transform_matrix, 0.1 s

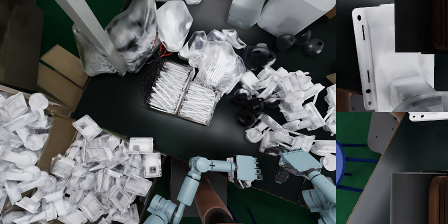R 298 -238 239, -77 5 -63, -60 27 75, 124, tips -77 -50 122, -116 -189 105, -91 -202 100, -14 -81 62, 5 -92 53. L 240 -118 135, -33 16 -93, 26 -93 -25, 77, tips -73 66 112, -93 163 114, -63 160 113, -12 82 61, 8 92 54. Camera 499 264 1082, 7 0 -100, 1 -100 0
right matrix: -0.213 -0.600 -0.771 0.298 -0.961 0.270 0.054 -0.238 0.176 0.753 -0.634 0.239; gripper: 0.124; thumb: -0.077 -0.050 0.122; index: -0.116 -0.189 0.105; middle: -0.091 -0.202 0.100; ring: -0.014 -0.081 0.062; little: 0.005 -0.092 0.053
left matrix: 0.905 0.262 -0.335 0.240 0.328 -0.932 0.157 -0.118 -0.271 -0.252 -0.929 0.135; gripper: 0.077; thumb: -0.073 0.066 0.112; index: -0.093 0.163 0.114; middle: -0.063 0.160 0.113; ring: -0.012 0.082 0.061; little: 0.008 0.092 0.054

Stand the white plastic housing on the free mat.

right matrix: -0.213 -0.600 -0.771 0.298 -0.961 0.270 0.055 -0.238 0.175 0.753 -0.635 0.239
left matrix: 0.908 0.253 -0.334 0.239 0.319 -0.934 0.159 -0.121 -0.272 -0.251 -0.929 0.128; gripper: 0.074; thumb: -0.074 0.066 0.113; little: 0.008 0.092 0.053
